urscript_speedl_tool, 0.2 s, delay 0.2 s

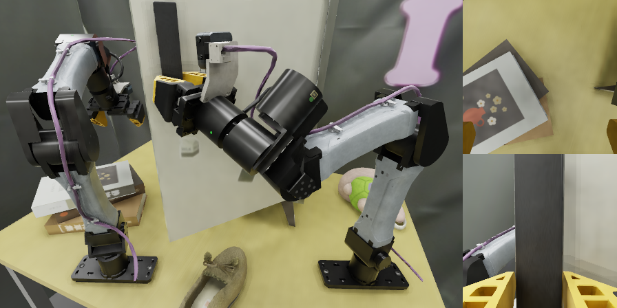R -89 72 377, -70 -38 61, 66 -1 75, 29. L -330 254 691, 3 89 46, 100 -2 -4, 93. Camera 561, 0 46 89, 100 0 0

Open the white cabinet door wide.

speedl(in_tool([0.059, -0.031, -0.129, 0.43, 0.03, 0.17]), a=5) # right
rq_move(255) # right
speedl(in_tool([0.000, 0.000, 0.000, 0.00, 0.00, 0.00]), a=5) # left
rq_move(0) # left
